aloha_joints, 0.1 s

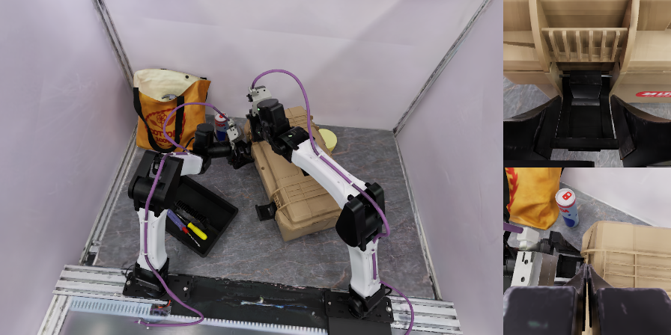R joints 40 120 115 -23 12 5, 475 57 251, 78 41 -47, 47 -88 1, 0. L joints -11 121 69 31 54 18, 476 73 110, 39 -90 -21, -92 -40 0, 63. Camera -144 30 953, 55 3 -84, 9 -100 3
[-0.197, 2.107, 1.201, 0.538, 0.937, 0.307, 0.77, 0.694, 2.097, 2.001, -0.408, 0.213, 0.080, 0.00]

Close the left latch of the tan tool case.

[-0.201, 2.141, 1.202, 0.557, 0.928, 0.294, 0.77, 0.695, 2.099, 2.009, -0.411, 0.211, 0.080, 0.00]
